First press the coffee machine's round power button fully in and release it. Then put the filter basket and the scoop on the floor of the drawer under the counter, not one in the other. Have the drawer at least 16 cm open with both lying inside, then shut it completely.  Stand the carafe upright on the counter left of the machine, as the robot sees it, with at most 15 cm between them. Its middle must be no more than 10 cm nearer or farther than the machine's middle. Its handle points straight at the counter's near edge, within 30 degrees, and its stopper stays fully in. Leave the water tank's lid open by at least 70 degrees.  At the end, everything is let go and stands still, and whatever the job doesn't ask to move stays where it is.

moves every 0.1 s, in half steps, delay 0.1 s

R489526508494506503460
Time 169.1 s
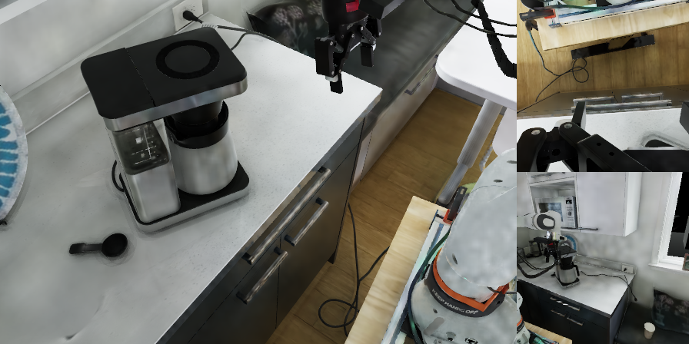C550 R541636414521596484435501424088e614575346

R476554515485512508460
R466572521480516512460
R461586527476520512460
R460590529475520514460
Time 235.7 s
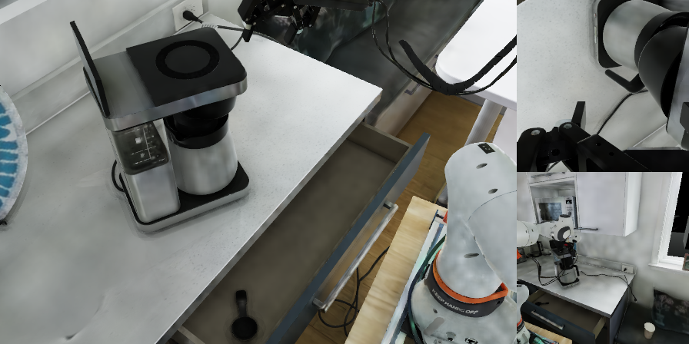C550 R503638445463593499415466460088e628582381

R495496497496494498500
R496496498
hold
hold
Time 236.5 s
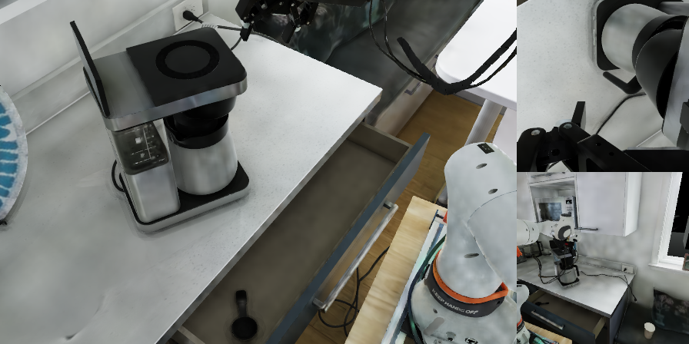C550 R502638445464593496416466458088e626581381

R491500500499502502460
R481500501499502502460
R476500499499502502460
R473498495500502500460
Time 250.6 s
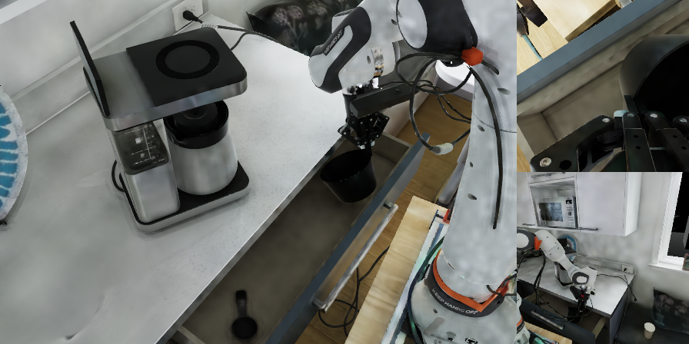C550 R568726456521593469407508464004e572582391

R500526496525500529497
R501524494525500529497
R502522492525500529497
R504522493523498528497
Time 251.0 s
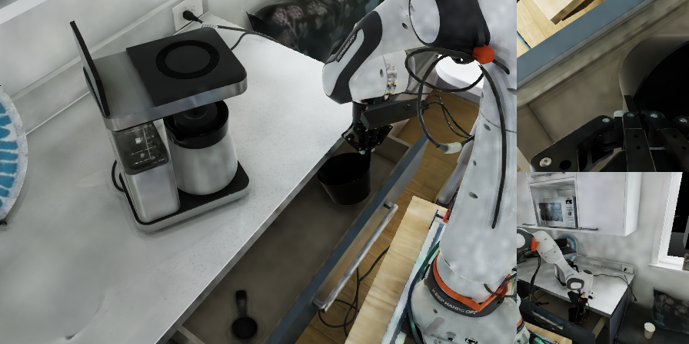C550 R568731456507597478407499465004e575580390

R506522494523498526497
R506524497523498526497
R505524498524500524497
R509522500521500520497
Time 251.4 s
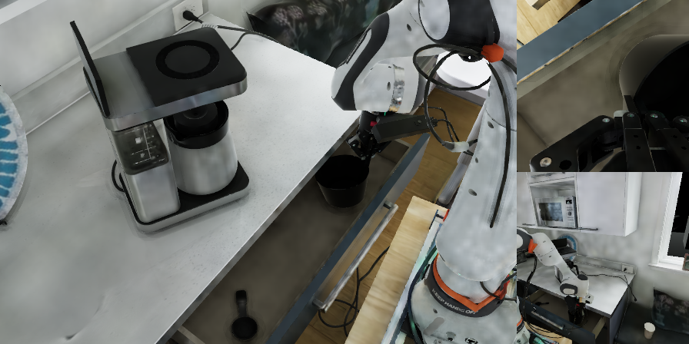C550 R567735455493599488407489464004e578579390

R511522501520498517497
R514518503519498512497
R516520504517498511497
R519524503516500508497
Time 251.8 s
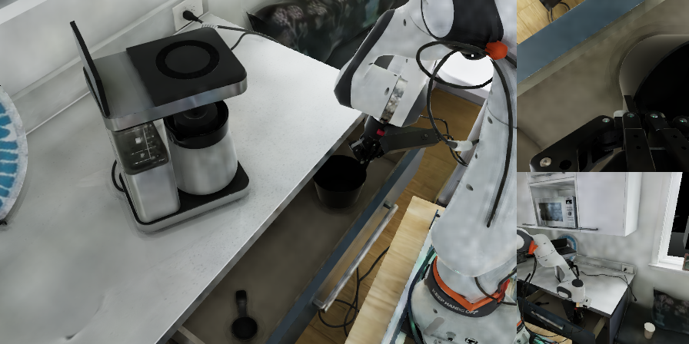C550 R566737455480598496409480463004e579580391

R520526504514500507497
R523524503511500501497
R525520504506498497497
R524514506506498494497
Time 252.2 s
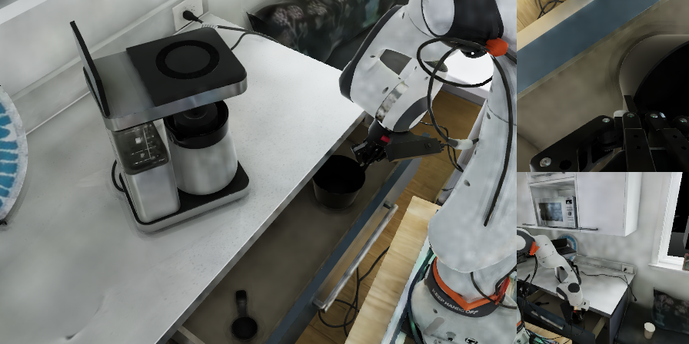C550 R565739454473596501411475462004e579580392

R521512507504500493497
R520512506504500493497
R521512507505502491497
R518510505504500493497
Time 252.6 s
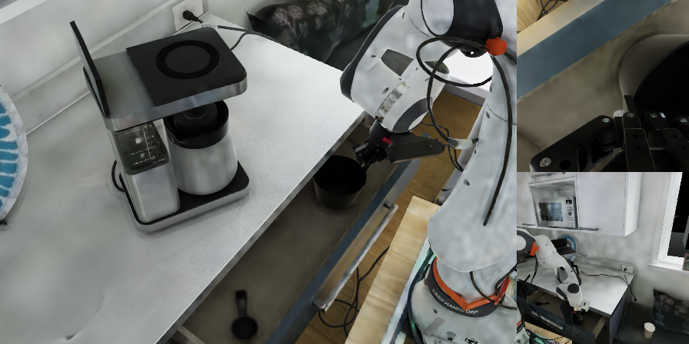C550 R566739455474596502411476461004e579581393

R512508502
R507506499
hold
hold
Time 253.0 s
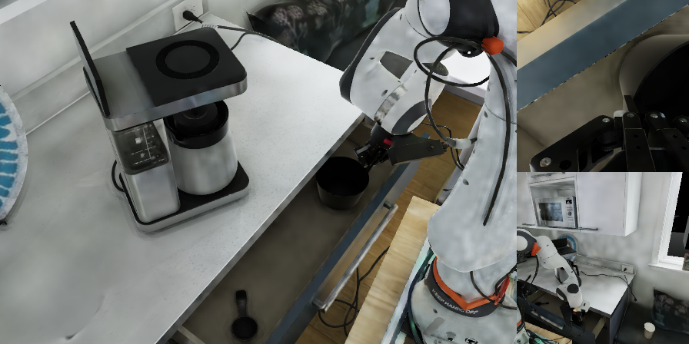C550 R568740455476597503410479461004e578581394

hold
R502500501498502499529
R502500501498502499529
R500500500498502499527
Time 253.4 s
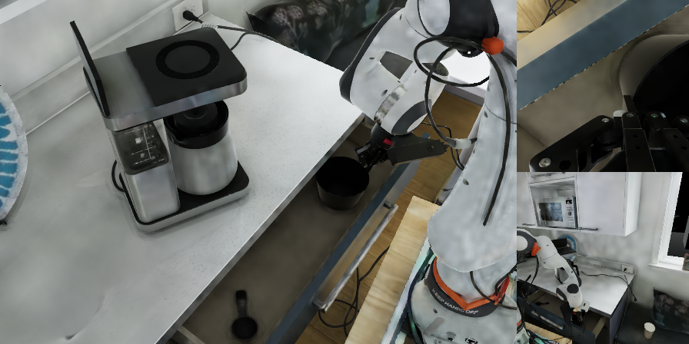C550 R568740455476597503410479461009e578581394

R500500500498500499518
R500500500500500500510
hold
hold
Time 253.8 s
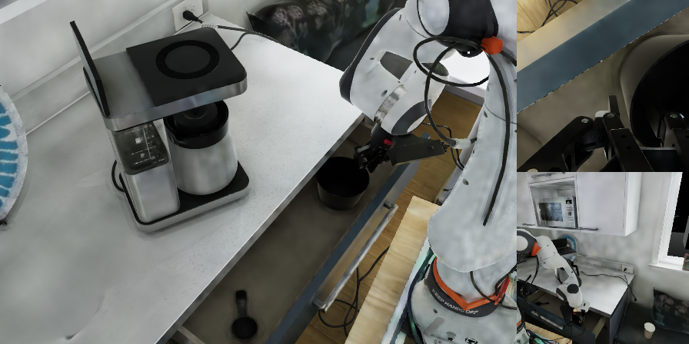C550 R568740455476597503410479461032e578581394

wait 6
R500480500
R501460498
R507428495499500502500
R510398485500498504500
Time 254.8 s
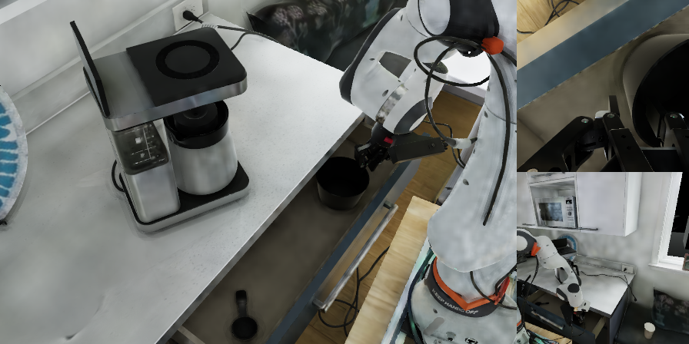C550 R569739456478598503410481460032e579580392

R522400462499486511500
R534410441498474517500
R549434424496462520500
R564454418495454522500
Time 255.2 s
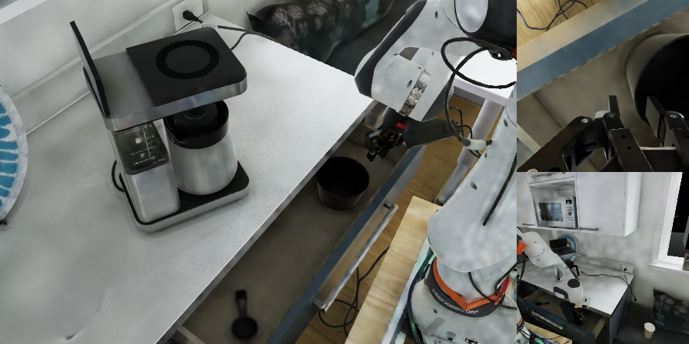C550 R575728456477597501413480454032e588576383

R545470436497462519500
R546476438497460519500
R547478437499454520500
R533482447498462517500
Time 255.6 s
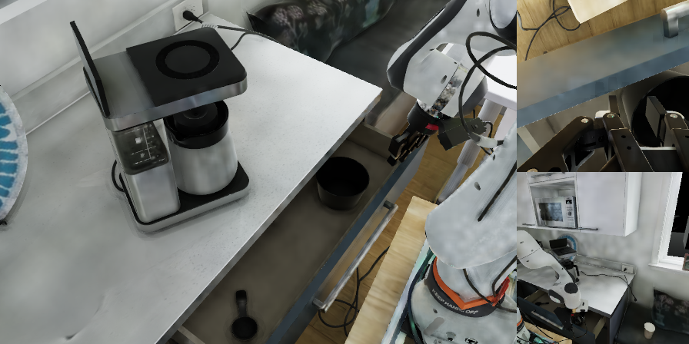C550 R585725448471596495425474439032e595573376

R540484446500460518500
R542486446499456520500
R535512451500460518500
R525532461499468515500
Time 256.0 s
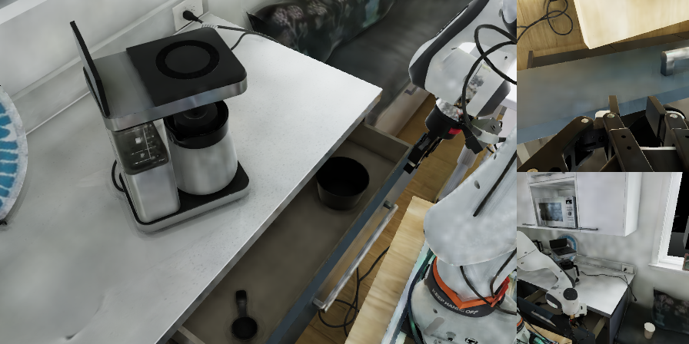C550 R593724442468594488439470427032e598573375

R511536474498478512500
R498546483497486510500
R490546493496492507500
R488544501499494506500
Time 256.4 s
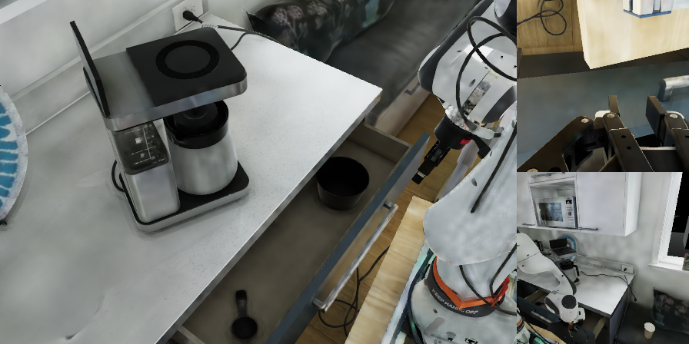C550 R596729438465593485447468422032e597574379

R486540504500494504500
R488534505500494504500
R490530506
R490526506
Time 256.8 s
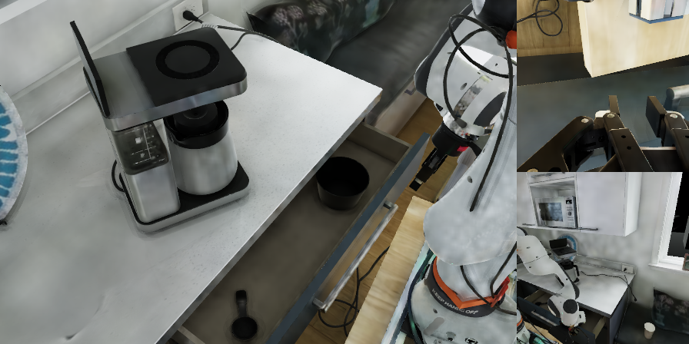C550 R596734438464592483448466422032e593577387

R489524508
R487524507
R490520506
R491514504
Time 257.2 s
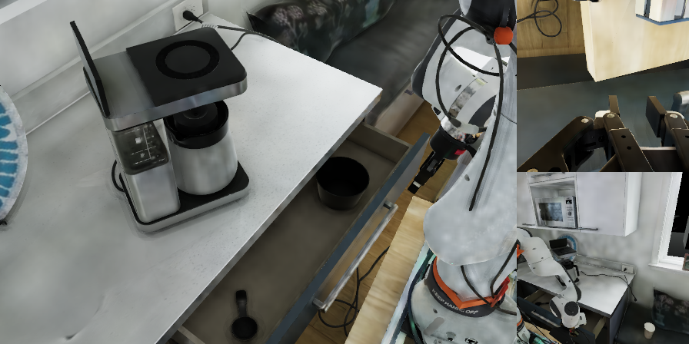C550 R596737438464592483448465422032e591578391

R493508505
R492504507
R490500506
R490500506
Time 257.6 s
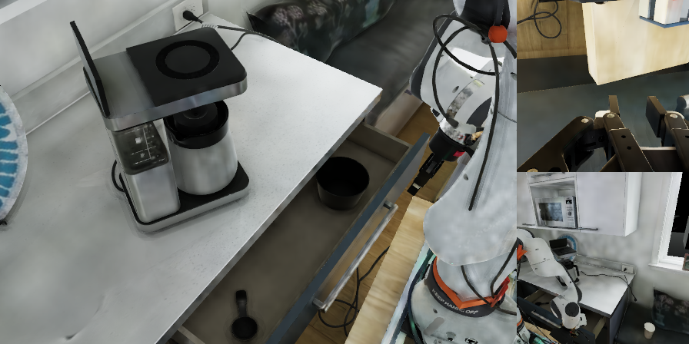C550 R596739438464592482449465422032e590579393

R491500504
R495500502
hold
hold
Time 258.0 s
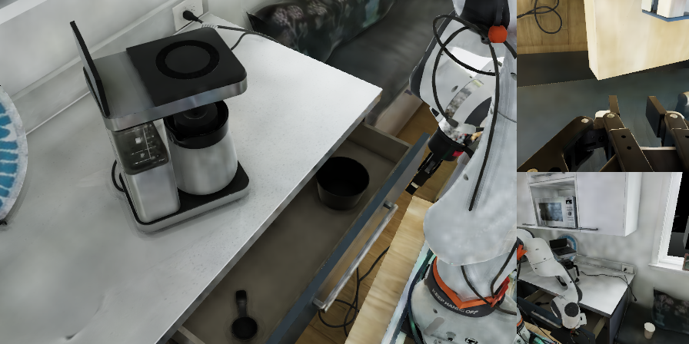C550 R595739439463592484450466421032e590579393

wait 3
R493502505
R483502511502500501500
R476502519
R473504522503500504500
